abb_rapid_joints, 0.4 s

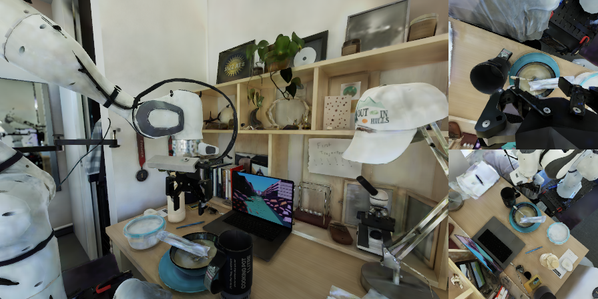R joints -5 -30 -10 -153 -7 123 -41, 349 -101 253, -2 0 -100, -48 88 1, 81. Camera 95 -559 500, 65 75 -12, 75 -66 -1
MoveAbsJ [-5.4,-30.3,-10.3,-153.5,-6.8,122.7,-40.5], vmax, fine, tool0;
g_MoveTo 80.5;

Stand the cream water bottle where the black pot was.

MoveAbsJ [-2.1,-43.4,-6.8,-159.0,-5.1,116.1,-39.8], vmax, fine, tool0;
g_MoveTo 88.1;
